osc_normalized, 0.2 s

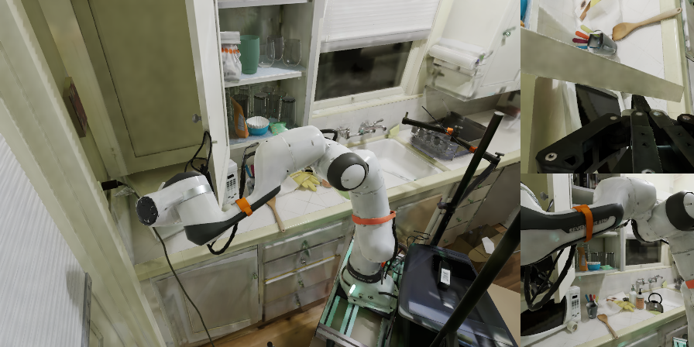R 521 222 399, 15 -78 -61, -55 44 -71, 0. Camera -9 792 1095, 40 -69 -60, -87 -50 0

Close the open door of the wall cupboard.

[-0.243, -0.253, 0.004, 0.018, 0.097, -0.129, 0.99]
